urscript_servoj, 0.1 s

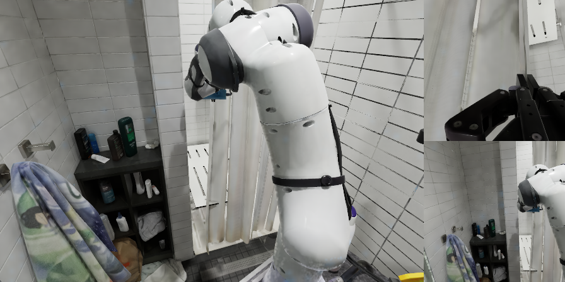R joints 30 21 -53 -108 -5 158 32, 705 -272 344, 46 -47 -76, 69 72 -2, 3. Camera -130 345 654, 71 -52 -47, -59 -81 0
servoj([0.5161, 0.3699, -0.9172, -1.8849, -0.0958, 2.7661, 0.5616])
rq_move(245)

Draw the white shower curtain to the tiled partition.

servoj([0.6597, 0.3545, -0.9609, -1.8855, -0.1529, 2.7043, 0.6885])
rq_move(255)
